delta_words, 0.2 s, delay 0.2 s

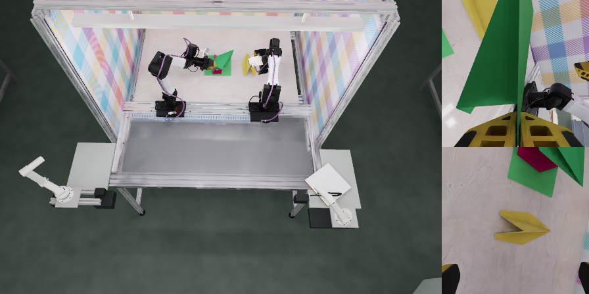R 232 1469 1335, -43 79 44, -22 -56 80, 93. L -32 1542 1381, 94 34 5, 33 -90 -29, 1. Camera 1700, 0 89 45, 100 0 0

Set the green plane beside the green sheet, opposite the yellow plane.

R left 1 near 2 tipleft 1 open 1 L left 63 up 18 away 18 tipaway 5 ccw 8 tipright 10 close 1
